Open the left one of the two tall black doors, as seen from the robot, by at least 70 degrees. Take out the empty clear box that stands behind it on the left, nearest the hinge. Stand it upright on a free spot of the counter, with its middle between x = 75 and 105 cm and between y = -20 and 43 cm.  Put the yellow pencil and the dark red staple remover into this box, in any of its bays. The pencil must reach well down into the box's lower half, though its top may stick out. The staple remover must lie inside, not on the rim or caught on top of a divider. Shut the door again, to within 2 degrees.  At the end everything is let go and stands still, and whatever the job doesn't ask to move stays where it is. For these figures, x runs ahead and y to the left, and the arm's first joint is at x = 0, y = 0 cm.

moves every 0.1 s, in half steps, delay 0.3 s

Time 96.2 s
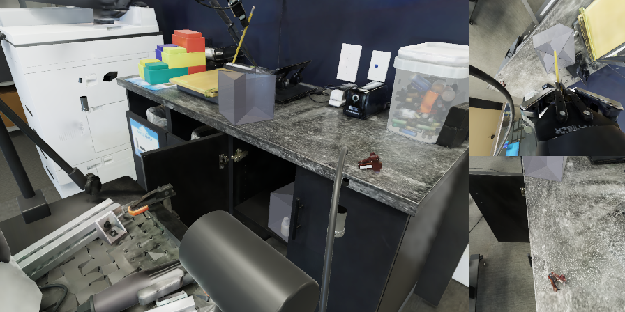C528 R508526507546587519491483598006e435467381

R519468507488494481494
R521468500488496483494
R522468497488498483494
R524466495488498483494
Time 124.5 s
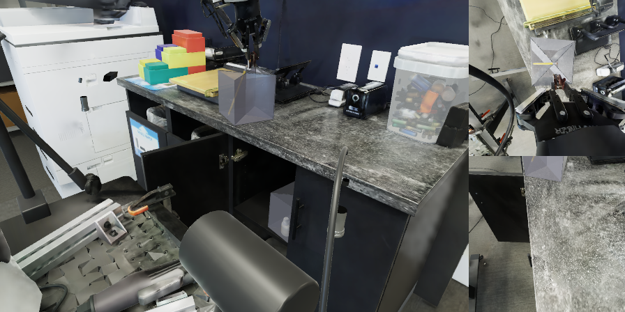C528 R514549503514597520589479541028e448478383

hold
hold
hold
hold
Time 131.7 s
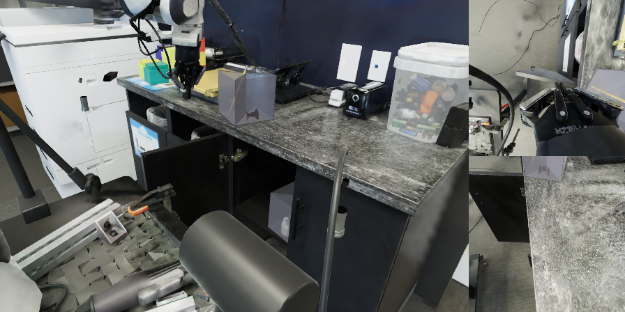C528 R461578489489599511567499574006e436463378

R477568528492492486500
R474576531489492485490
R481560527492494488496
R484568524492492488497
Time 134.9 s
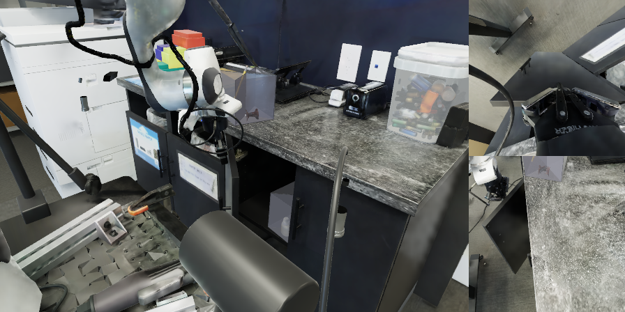C528 R493623464519598505483498599000e447479384

R576492504508446470500
R570498510508448472500
R550502512506460479500
R541506517504466484500
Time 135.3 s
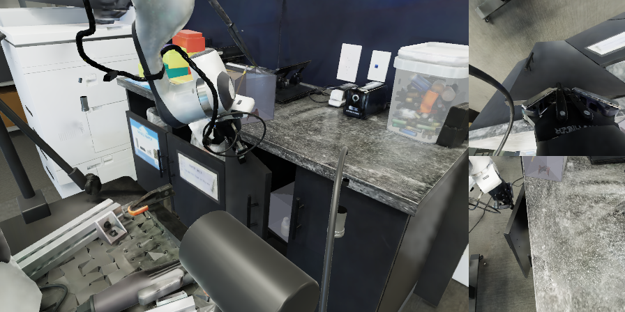C528 R507620463531594515461498592000e449480384

R530506524500470487500
R521504527501474489500
R521504529500476492500
R521504527500480494500
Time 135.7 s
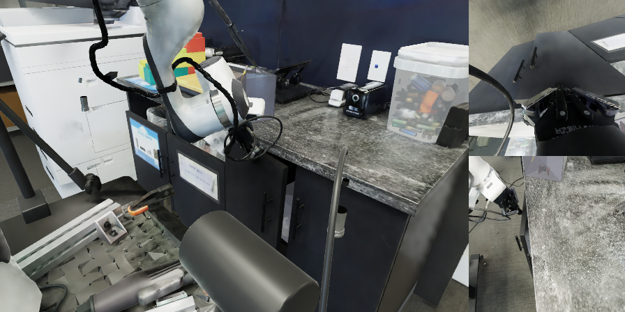C528 R517620462536590525447498585000e450483385

R520504525500482494500
R513504523501484496500
R511506524501484496500
R509506522499484496500
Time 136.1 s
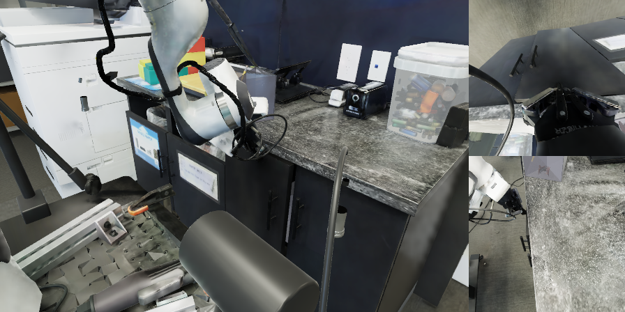C528 R520620465538589527442499582000e451485385

R511506524499484498500
R511506524499484498500
R508506520499486498500
R505506517499488498500
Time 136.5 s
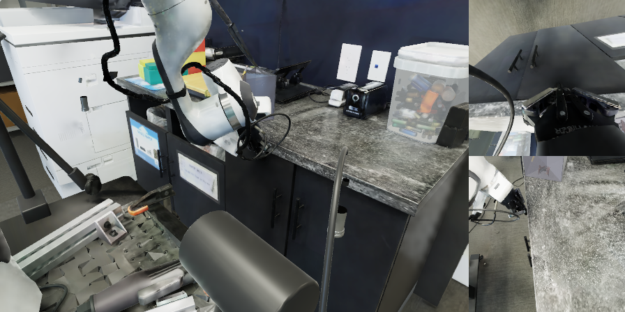C528 R522620466538588529441499580000e452486385

R503504516499488496500
R503502516499488496500
R503502516499488496500
R503502516499490496500
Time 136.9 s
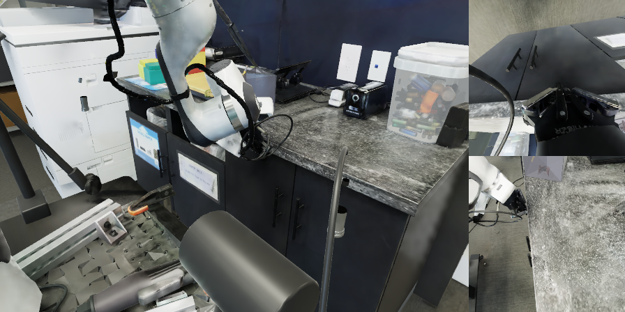C528 R523620467537588530439499580000e454487385

R503500516499492498500
R503500516499492498500
R505498515501494498500
R506498513
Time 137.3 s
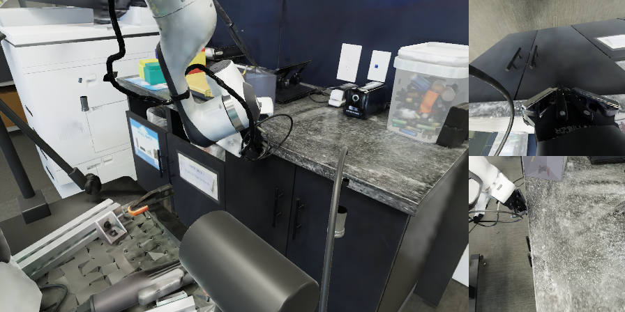C528 R523621467537588530438500578000e454488385

R506496513
R508496512
R491474497502498499526
R474452483502498499526
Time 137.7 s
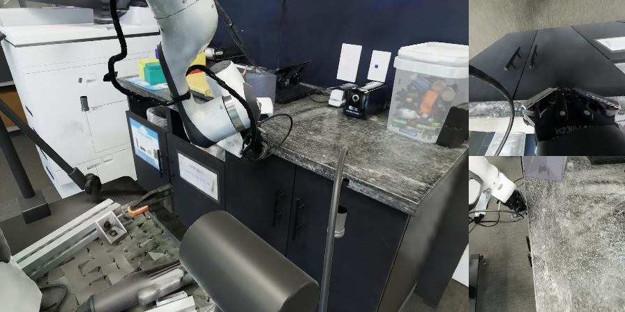C528 R522621468537588530436500577000e455488384

R449418461502498499540
R424388437499500498540
R413382426498504501540
R409386421499506502540
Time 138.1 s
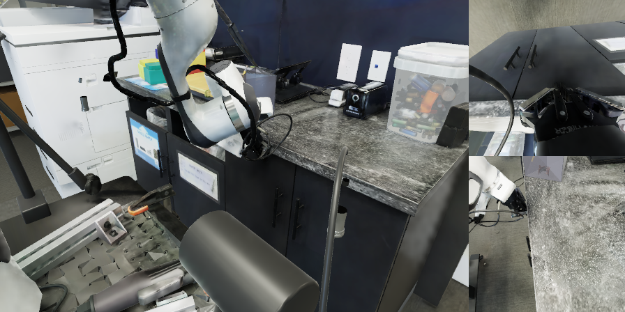C528 R522620468537587532435500576016e454486384

R427418430497508505540
R447452437498508507540
R465478446498508507534
R476492455497506505526
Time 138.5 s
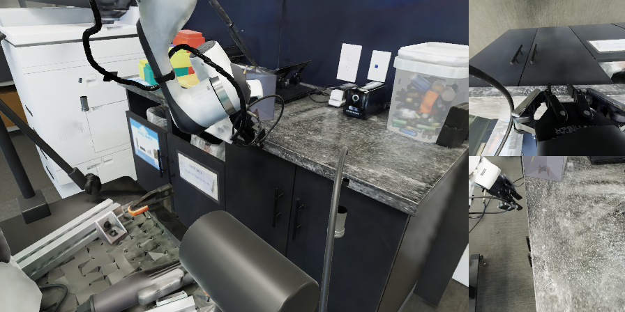C528 R515606464539586533433501574050e445475383

R478494463497506505517
R478494469499506504508
R480492475499504504500
R483492480
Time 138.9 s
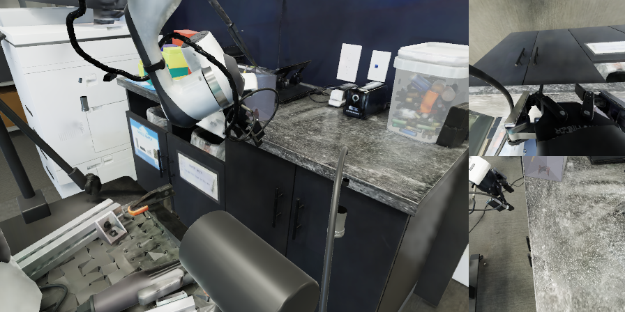C528 R512603461538587532434501575084e442469381

R490496486
R498498492
hold
R504504501
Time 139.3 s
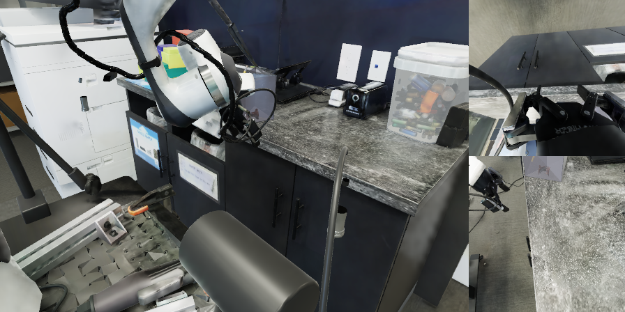C528 R509602458537587532435500576088e441467379

R503504503
R504504505
R504504505
R504504505
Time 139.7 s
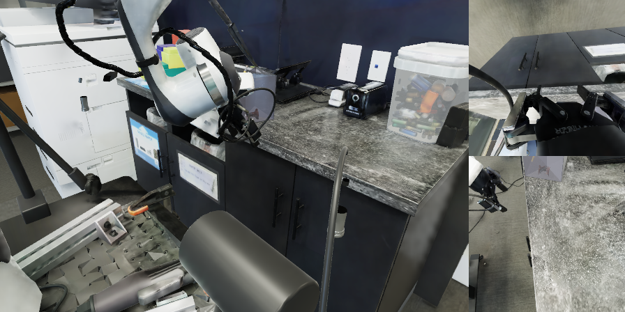C528 R509601457537588532436499576088e441466379

R504504505
R504504505
R504504505
R504504505
R503504503
R503506503
R502506501
R502504501
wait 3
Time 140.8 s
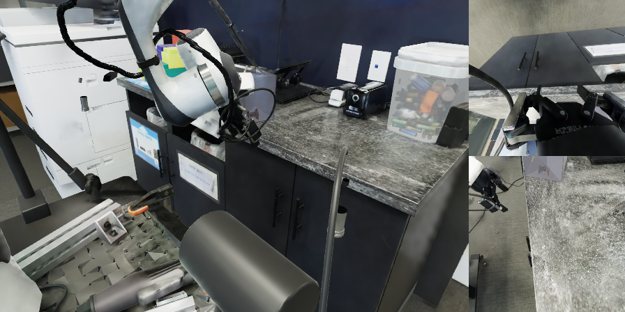C528 R509602457537587532435500576088e441467379

hold
hold
hold
hold
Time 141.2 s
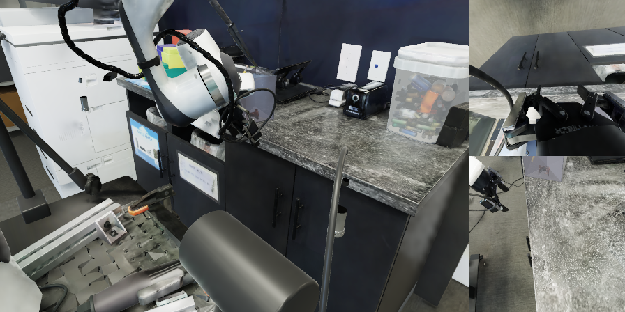C528 R509602457537587532435500576088e441467379

hold
hold
hold
hold
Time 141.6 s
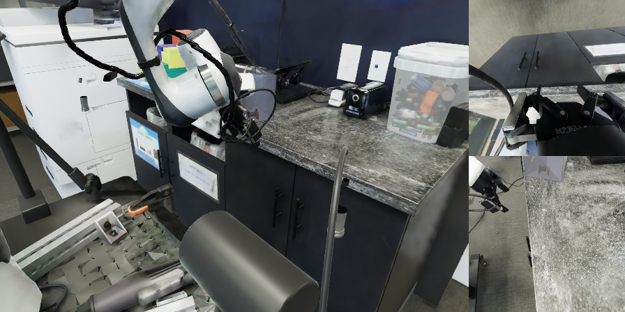C528 R509602457537587532435500576088e441467379

hold
hold
hold
hold
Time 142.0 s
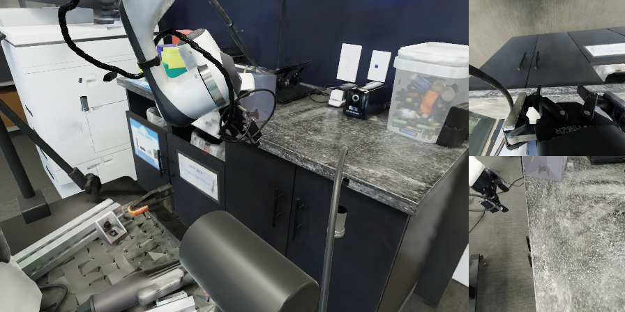C528 R509602457537587531435500576088e441467379

done
